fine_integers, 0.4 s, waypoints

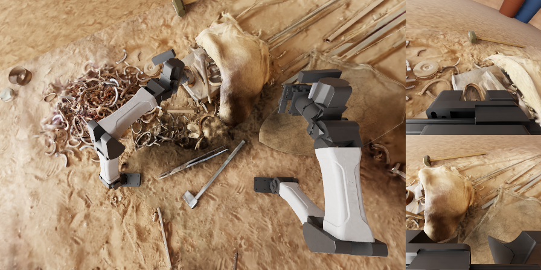R 330 -382 209, 73 1 -69, 2 -100 1, 74. L 517 51 104, 83 0 -56, 17 -95 25, 11. Camera 119 -126 794, 15 11 -98, 2 -99 -11
32951,-38239,20915,-28819,-382,-12434,7388,51698,5082,10437,26205,4066,13981,1143

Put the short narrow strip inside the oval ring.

32949,-38239,20899,-28829,-384,-12411,7388,53184,4995,11381,25778,5943,14629,0
